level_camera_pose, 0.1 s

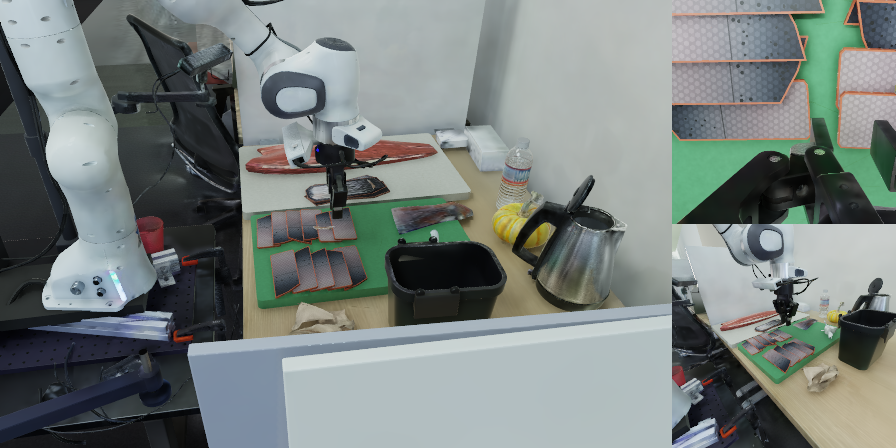R 2 623 944, -1 100 0, -14 0 99, 30. Camera 741, 0 57 82, 100 0 0
R500656486499600500486500599030

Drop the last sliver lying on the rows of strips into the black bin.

R498658490500600499486501599030
